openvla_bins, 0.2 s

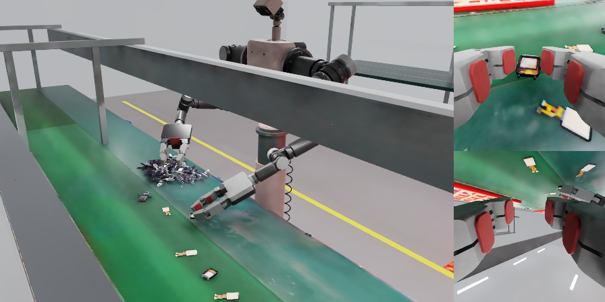R -262 51 1862, -5 66 -75, 100 0 -6, 56. L -132 255 1640, -87 50 -3, -21 -31 93, 36. Base. Camera 855, 0 -94 -34

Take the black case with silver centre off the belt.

128 128 128 128 128 128 133 128 128 128 128 128 128 86 128 120 128
